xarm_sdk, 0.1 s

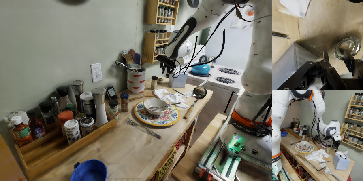R 579 -244 121, 27 -20 -94, 96 6 26, 35. Camera 21 661 468, 63 -64 -45, -70 -71 4
arm.set_servo_cartesian([579.2, -244.1, 121.4, 164.4, 12.3, 90.3])
arm.set_gripper_position(333)

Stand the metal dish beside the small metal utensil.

arm.set_servo_cartesian([613.7, -262.8, 95.8, 162.7, 15.8, 83.2])
arm.set_gripper_position(335)
